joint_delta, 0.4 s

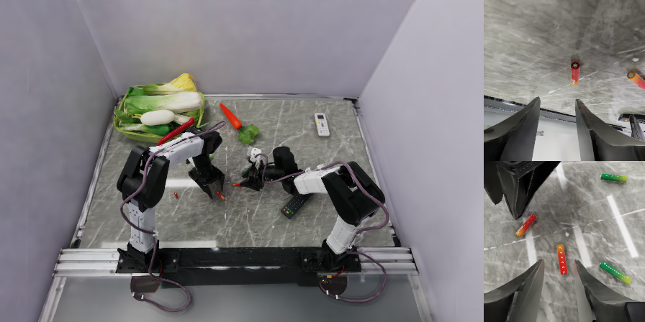R joints 30 101 39 32 -44 -17, 287 -11 62, 18 92 -35, 97 -22 -7, 36. L joints -29 113 79 -65 11 -69, 242 96 48, -21 -11 -97, 63 -77 -5, 41. Camera -181 20 953, 52 -3 -85, -1 -100 2

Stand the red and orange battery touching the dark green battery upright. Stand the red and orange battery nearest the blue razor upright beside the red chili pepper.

R473540486589408453501 L491512501543511479499
